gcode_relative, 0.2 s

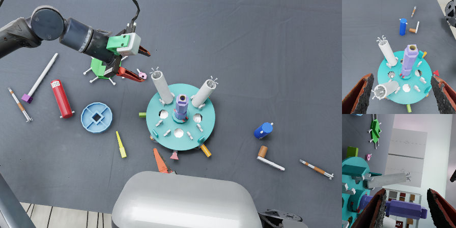R 270 65 179, 85 51 -11, 5 14 99, 41. L 461 125 327, -8 -81 -59, -100 9 1, 59. Camera 159 23 1027, 26 3 -96, 10 -99 0

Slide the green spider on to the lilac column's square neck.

T1 G91 G1 X-1.4 Y2.4 Z0.2 A-0.7 B-1.5 C0.9 S41.7
T2 G91 G1 X0.0 Y0.0 Z0.0 A0.0 B0.0 C0.0 S59.9
